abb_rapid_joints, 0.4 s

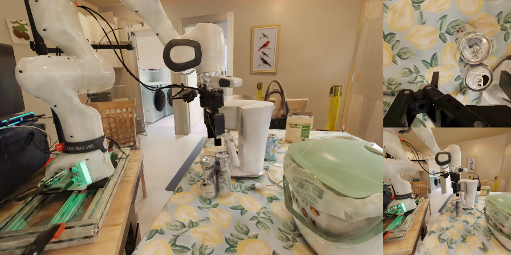R joints -45 -8 38 -153 6 150 -13, 415 -59 216, 3 -2 -100, -5 100 -2, 78. Camera 276 -625 426, 11 96 -27, 99 -13 -5
MoveAbsJ [-44.6,-7.9,37.9,-153.5,6.1,149.5,-13.4], vmax, fine, tool0;
g_MoveTo 78.3;

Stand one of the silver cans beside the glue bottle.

MoveAbsJ [-44.1,-9.2,39.1,-156.3,8.5,150.0,-7.1], vmax, fine, tool0;
g_MoveTo 78.6;
